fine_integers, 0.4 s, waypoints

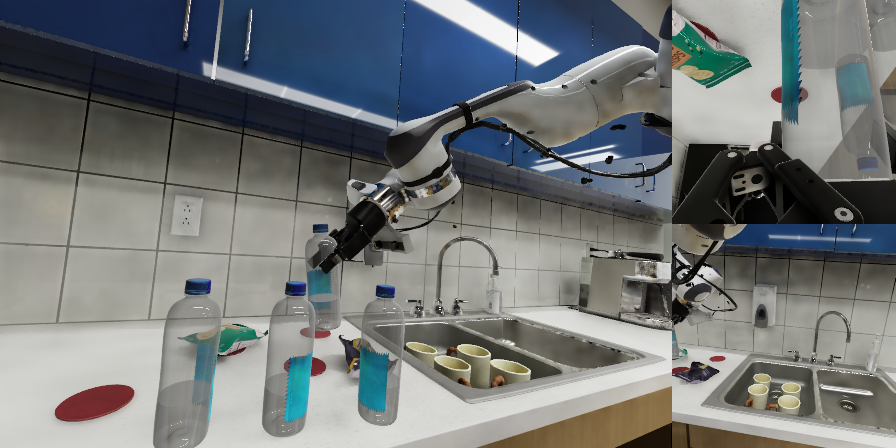R 540 250 221, 1 70 -71, -100 0 -1, 66. Camera 32 441 271, 91 -40 6, -40 -91 8
53961,25041,22097,-17677,17502,7131,6644

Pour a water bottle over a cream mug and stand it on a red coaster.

55346,39198,22429,-16880,16784,8132,2642
